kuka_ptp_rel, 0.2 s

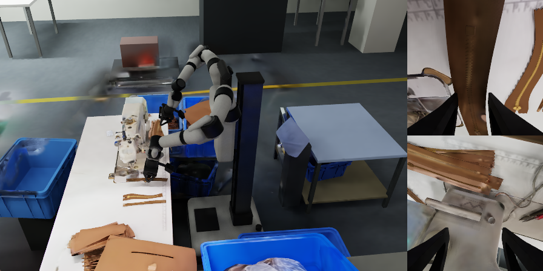R joints -74 78 -83 -144 -66 -27 -67, 378 -162 129, 51 -20 -84, -8 96 -27, 55. L joints -73 66 -81 -101 -69 -45 -27, 450 255 50, 25 -4 -97, 11 99 -1, 31. Torso joints 520. Base. Camera 327 1641 1245, -9 -82 -56, -99 11 0

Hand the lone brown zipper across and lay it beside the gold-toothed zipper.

R: PTP_REL {A1 -1.89, A2 0.00, A3 -10.38, A4 -1.18, A5 -19.93, A6 2.21, A7 -2.57}
R: GRIP(56.0)
L: PTP_REL {A1 1.89, A2 -1.85, A3 0.89, A4 4.01, A5 2.15, A6 2.37, A7 -2.88}
L: GRIP(20.7)
